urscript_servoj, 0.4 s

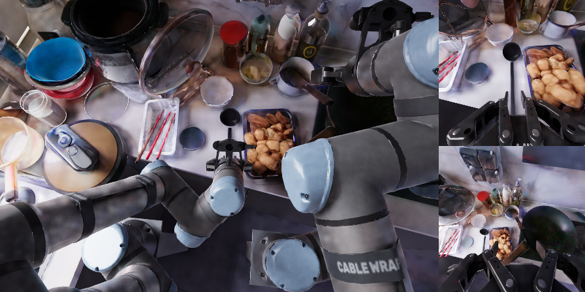R joints -71 -54 -112 -77 81 15, 380 -288 412, 47 -1 -88, 2 -100 2, 88. L joints -130 -89 -147 -10 111 -39, 287 -58 79, 53 3 -85, 5 -100 0, 33. Camera 42 -81 900, 33 7 -94, 9 -99 -4
servoj([-1.2420, -0.9471, -1.9569, -1.3463, 1.4057, 0.2594]) # right
rq_move(0) # right
servoj([-2.2672, -1.5474, -2.5691, -0.1708, 1.9407, -0.6724]) # left
rq_move(158) # left

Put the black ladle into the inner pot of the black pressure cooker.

servoj([-2.2835, -1.6835, -2.6093, -0.0002, 1.9486, -0.6886]) # left
